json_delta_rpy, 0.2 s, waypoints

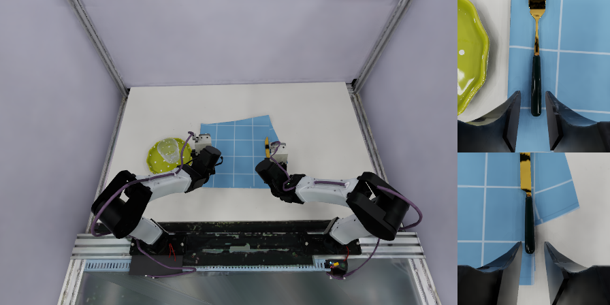R 272 -122 51, 82 -3 -58, -1 -100 4, 28. L 306 149 48, 76 4 -65, 5 -100 -2, 29. Camera -162 26 955, 50 3 -87, 0 -100 -3

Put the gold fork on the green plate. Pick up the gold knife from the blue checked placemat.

{"right": {"position": {"x": 7.8, "y": 2.6, "z": -17.8}, "rotation": {"roll": 1.4, "pitch": 0.6, "yaw": 1.1}, "grip": 0.31}, "left": {"position": {"x": 7.0, "y": -0.7, "z": -21.1}, "rotation": {"roll": -0.7, "pitch": 0.3, "yaw": -1.5}}}
